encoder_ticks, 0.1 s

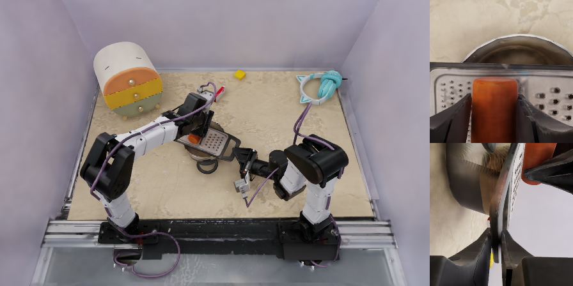R joints 30 110 13 83 -35 -99, 283 -60 79, 40 89 -22, 9 20 98, 9. L joints -34 100 68 -17 -8 -8, 372 70 105, 60 -25 -76, -40 -92 -1, 42. Camera -161 18 974, 47 0 -88, 0 -100 0
2393,3297,2195,2990,1649,927,9,1658,3190,2827,1849,1954,1957,42

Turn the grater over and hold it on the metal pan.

2393,3297,2195,2990,1649,927,0,1689,3185,2817,1811,1979,2011,0
